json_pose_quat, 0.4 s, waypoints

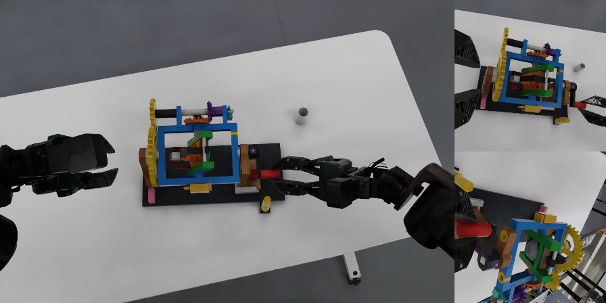R 450 -188 141, 40 76 -51, 86 -11 50, 19. L 472 127 316, 29 -45 -85, -95 -3 -31, 29. Camera 149 -28 1099, 36 -7 -93, -18 -98 0
{"right": {"position": [0.450, -0.188, 0.141], "rotation": [0.115, -0.572, -0.655, -0.480], "gripper": 0.019}, "left": {"position": [0.472, 0.127, 0.316], "rotation": [0.050, 0.662, -0.696, 0.272], "gripper": 0.029}}

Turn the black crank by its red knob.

{"right": {"position": [0.450, -0.186, 0.157], "rotation": [0.116, -0.572, -0.654, -0.482], "gripper": 0.005}, "left": {"gripper": 0.030}}
